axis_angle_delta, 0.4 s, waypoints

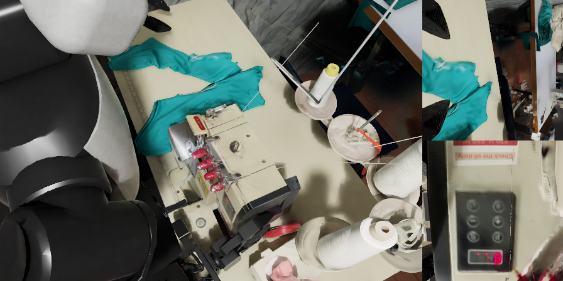R 321 -238 107, 99 10 11, -11 1 99, 90. L 380 434 177, 75 -33 -57, -38 -93 4, 92. Camera 89 -356 834, 24 45 -86, 88 -48 0

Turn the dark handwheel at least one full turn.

right position: 0.0 0.1 0.0; gripper: 6.3
